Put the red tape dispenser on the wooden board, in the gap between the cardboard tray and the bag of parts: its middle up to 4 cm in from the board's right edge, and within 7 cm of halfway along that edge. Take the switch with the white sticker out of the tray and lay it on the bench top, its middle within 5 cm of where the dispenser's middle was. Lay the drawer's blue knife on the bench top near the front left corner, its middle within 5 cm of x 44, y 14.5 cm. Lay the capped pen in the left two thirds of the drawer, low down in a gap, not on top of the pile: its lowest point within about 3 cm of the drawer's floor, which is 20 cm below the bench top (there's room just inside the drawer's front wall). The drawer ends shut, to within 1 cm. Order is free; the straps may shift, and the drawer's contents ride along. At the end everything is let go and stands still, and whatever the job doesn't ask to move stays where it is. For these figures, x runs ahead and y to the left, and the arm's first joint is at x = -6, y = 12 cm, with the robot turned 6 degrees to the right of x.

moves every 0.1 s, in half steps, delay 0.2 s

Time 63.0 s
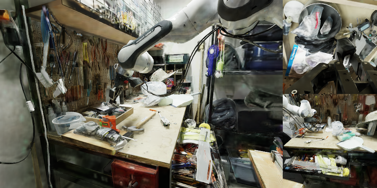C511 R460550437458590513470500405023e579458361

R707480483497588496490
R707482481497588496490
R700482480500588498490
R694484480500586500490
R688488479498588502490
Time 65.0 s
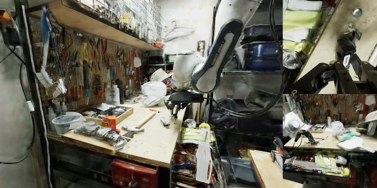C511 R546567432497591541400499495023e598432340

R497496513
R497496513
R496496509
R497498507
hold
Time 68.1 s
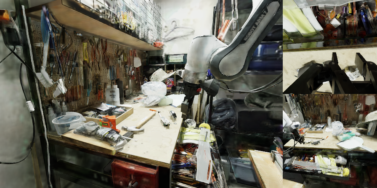C511 R552560400492597524452517414037e625424330

R502624434498452500500
R492656461501470504500
R490676482503478504500
R489662498502484502500
R487640507502486500500
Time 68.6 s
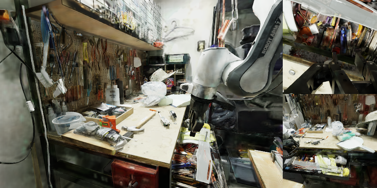C511 R553576385488598518486516402037e618426333

R487594517504492499500
R488552521
R488522519
R488504513
R489498508
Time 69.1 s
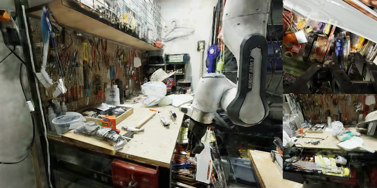C511 R553596384489598518493517402037e591436340

R491498506
R495500503
hold
hold
R502502498
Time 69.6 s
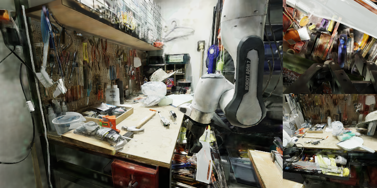C511 R552596385487597519493518402037e589437340

hold
hold
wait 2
R498518502496500503500
R496538503495502503500
R496556509495502503500
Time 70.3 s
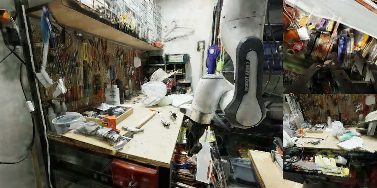C511 R551596385486597519493518402037e588438341

R493568516494504501500
R487574517494504501500
R483578518493504504500
R483574516493504504500
R483570516493504504500
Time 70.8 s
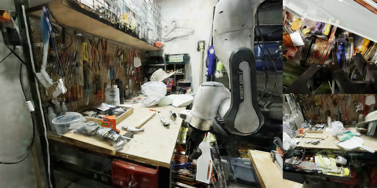C511 R551604385485598516492515401037e583444347

R486550511495504503500
R488532509496504503500
R489516504
R490508502
R492504502
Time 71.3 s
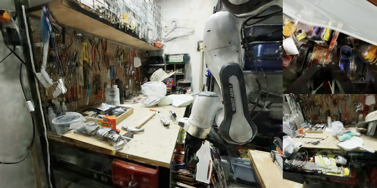C511 R550614387485598514491513401037e578453353

R492502502
R494502501
R498504502
R500504502
hold
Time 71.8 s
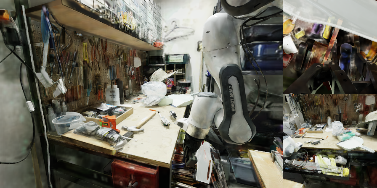C511 R549614387484598513490512401037e577453354

hold
hold
hold
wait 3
R502498500500500500462
R502498502500500500462
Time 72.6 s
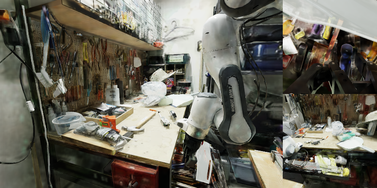C511 R549615387484598513489511401037e577454354

R504498501500500500465
R504498499500500500475
R514464497498500490480
R523430493498500482480
R552392483495510477480
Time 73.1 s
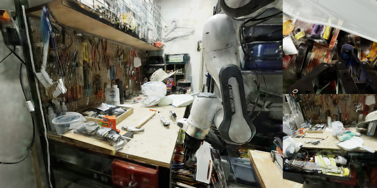C511 R549615387484598513489511401020e579453354

R573360470493520477490
R580346461492540483490
R578344453493554487490
R559354451494568493490
R540366447495574495490
